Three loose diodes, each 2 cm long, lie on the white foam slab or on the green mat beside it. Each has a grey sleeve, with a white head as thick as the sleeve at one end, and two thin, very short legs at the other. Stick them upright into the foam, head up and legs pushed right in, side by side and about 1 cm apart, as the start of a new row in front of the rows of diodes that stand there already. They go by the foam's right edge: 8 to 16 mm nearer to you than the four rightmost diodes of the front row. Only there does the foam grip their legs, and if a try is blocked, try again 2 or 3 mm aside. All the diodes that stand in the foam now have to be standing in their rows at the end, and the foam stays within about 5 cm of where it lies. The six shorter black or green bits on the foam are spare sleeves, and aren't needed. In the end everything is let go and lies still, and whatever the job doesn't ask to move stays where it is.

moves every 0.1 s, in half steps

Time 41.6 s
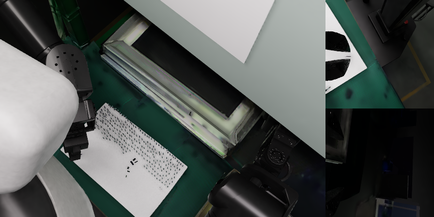C570 R585676331554525580583497445092e497673215 L440726301469595489471501596013e411629366

L525510513486500554500e617522463
L516522509490500543500e593534455
L514530502492500535500
L504530501496500520500
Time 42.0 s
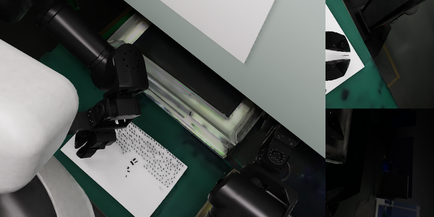C570 R585676331554525580583497445092e497673215 L443729303443580482471500596013e428633359

L504532501
L498516496
L500504494
L501502496
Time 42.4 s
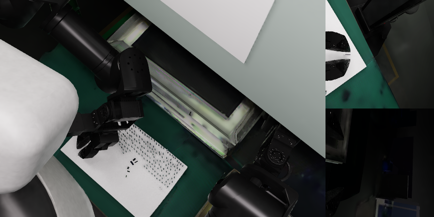C570 R585676331554525580583497445092e497673215 L443732303442580483471500596013e430635357

L501502496
L501500496
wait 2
L498512499
L496522499
L496516499
L498514499
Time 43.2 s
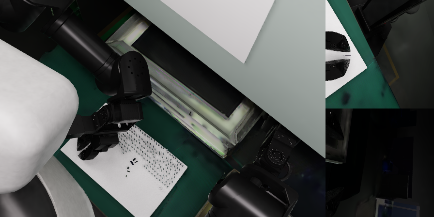C570 R585676331554525580583497445092e497673215 L443735302442580482471500596013e431637355

L500516500
L500516500
L499510502
L499508502
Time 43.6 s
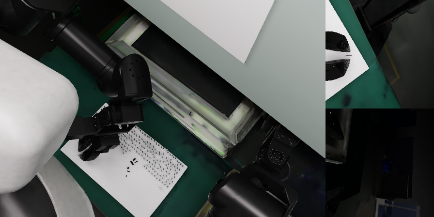C570 R585676331554525580583497445092e497673215 L443738302442580482471500596013e431639354

L500512500
L498514499
L497512500
L499508502500500500487
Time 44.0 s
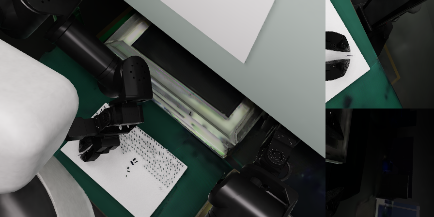C570 R585676331554525580583497445092e497673215 L443740302442580482471500596011e432640353

L499504502500500500487e493510496
L499504502500500500492e491508498
hold
hold
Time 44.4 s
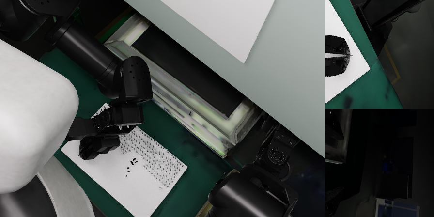C570 R585676331554525580583497445092e497673215 L443740302442579482471501596002e431641353

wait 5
L502488504501500498499
L502472507503500497499
L514458514502504479499
L526454522504506461499
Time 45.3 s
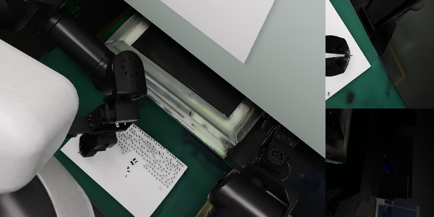C570 R585676331554525580583497445092e497673215 L444735304450585485474501596002e425637358

L540452518504508446499
L551458511504512436499
L558464496504514433499
L560470488504512433499
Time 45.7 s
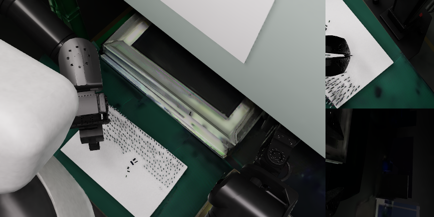C570 R585676331554525580583497445092e497673215 L456728307494600493485506599002e408631365

L562476473502512436499
L562482466502512439499
L566488456503512440499
L564494449504510443499
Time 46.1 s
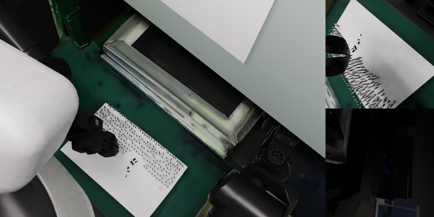C570 R585676331554525580583497445092e497673215 L473724301541591496498506600002e395635364

L564502439503510447498
L565510435503510450498
L565516429502510454498e500568453
L562522429502510460498e508570447
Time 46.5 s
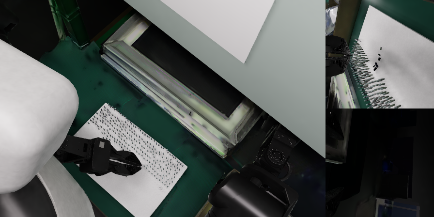C570 R585676331554525580583497445092e497673215 L489725288572569494507501600002e394646356

L554524439502506473498
L547524451501504483499
L531520469499502492498
L516522484
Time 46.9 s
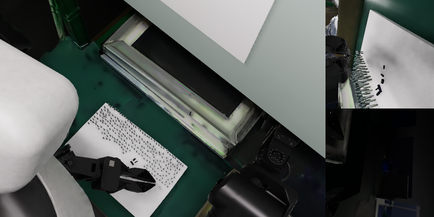C570 R585676331554525580583497445092e497673215 L496729279579561492510500599002e398655349

L508512496
L504502498
hold
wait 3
L503506503
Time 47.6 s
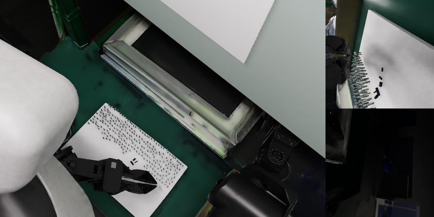C570 R585676331554525580583497445092e497673215 L497730279579561492510500599002e399656348

L504510501
L503516500
L503516500
L502514501
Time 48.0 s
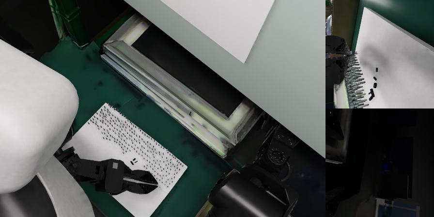C570 R585676331554525580583497445092e497673215 L498733279579561492510500600002e400657347

L500512500
L500510500
L498510499
L498510499
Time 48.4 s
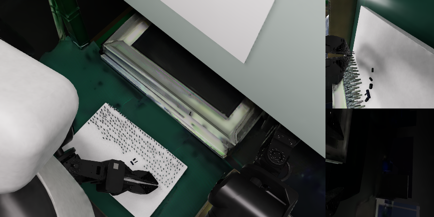C570 R585676331554525580583497445092e497673215 L498735279579561492510500600002e400657346

L499512502
L499512502
L499512502
L498506499
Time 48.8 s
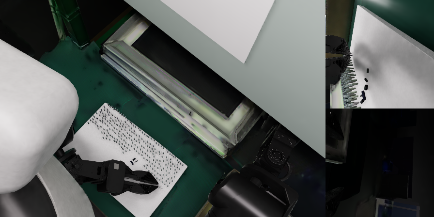C570 R585676331554525580583497445092e497673215 L498737279579561492510500600002e400658345

L498504499
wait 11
L497502500500500500514
L497502500500500500507
hold
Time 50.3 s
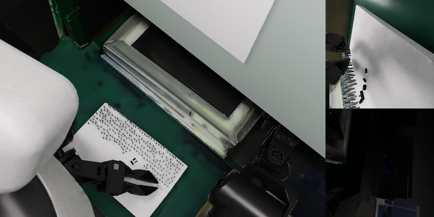C570 R585676331554525580583497445092e497673215 L498737279579561492510500600009e400658345

hold
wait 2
L497498500
L494498500
L487492502
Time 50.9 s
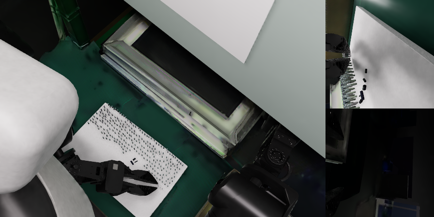C570 R585676331554525580583497445092e497673215 L497737279579560492510500600008e399658346

L482486503
L476476503
L475468505
L475456526500500500507
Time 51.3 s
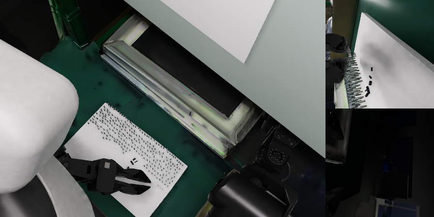C570 R585676331554525580583497445092e497673215 L492731280579561492510501600008e395655349

L477446549500500500507
L483452561503500500511
L487460559501500498508
L492478538500500500505
